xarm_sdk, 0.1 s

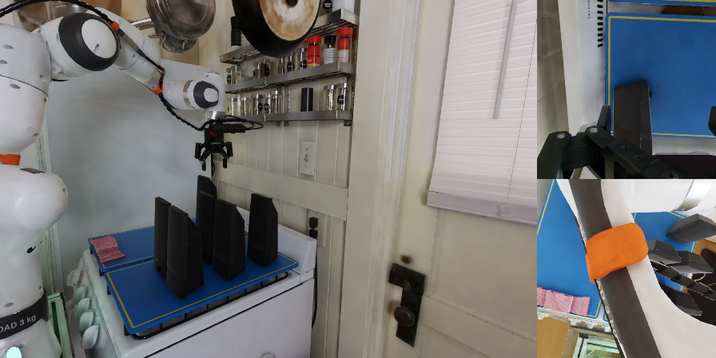R 592 296 292, 3 4 -100, -100 -2 -3, 87. Camera 72 -646 444, 63 75 -17, 77 -64 3
arm.set_servo_cartesian([591.8, 296.3, 292.0, -178.3, 2.5, -88.8])
arm.set_gripper_position(850)

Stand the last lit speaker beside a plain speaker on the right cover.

arm.set_servo_cartesian([604.5, 373.1, 279.2, -179.8, 0.0, -90.3])
